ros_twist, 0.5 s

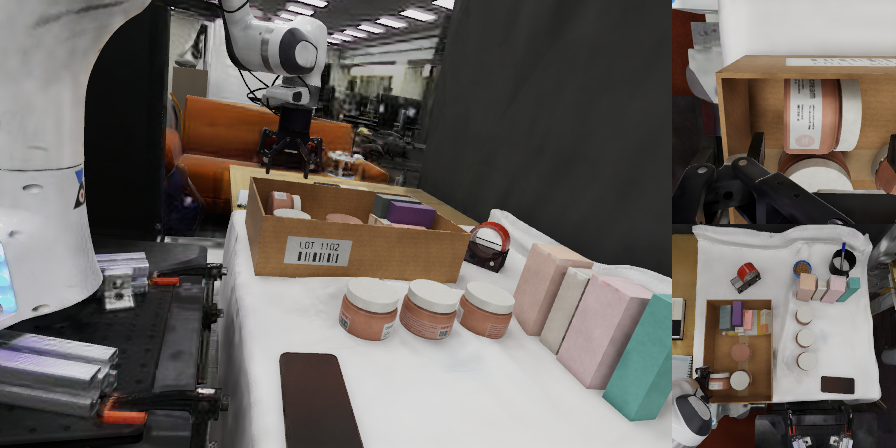R 354 469 144, 0 -1 -100, 100 0 0, 89. Camera 183 -450 347, 31 90 -31, 95 -27 19

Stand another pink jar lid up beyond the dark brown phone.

twist: {linear: {x: 0.004, y: -0.009, z: -0.091}, angular: {x: 0.00, y: 0.00, z: 0.00}}
gripper: {position: 0.089}
